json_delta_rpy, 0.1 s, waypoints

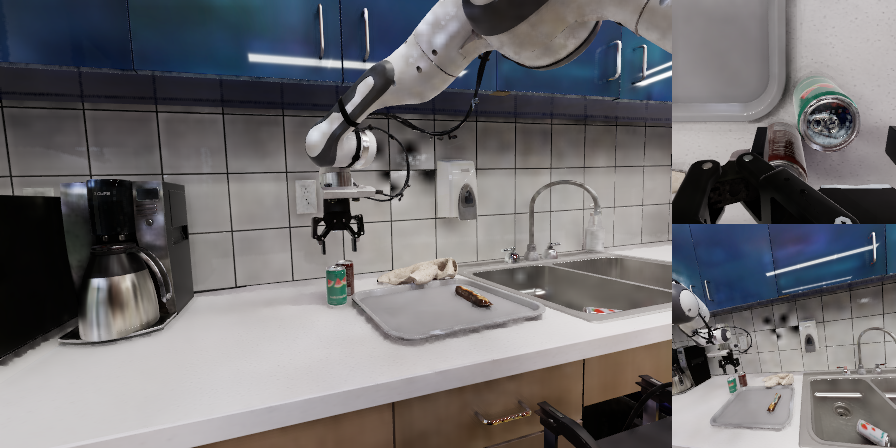R 665 249 146, -4 0 -100, -5 100 0, 85. Camera -58 426 282, 97 -23 -7, -23 -97 -4

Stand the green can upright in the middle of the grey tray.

{"arm": {"position": {"x": 4.4, "y": 10.1, "z": -13.8}, "rotation": {"roll": 0.0, "pitch": -1.8, "yaw": -2.4}}}
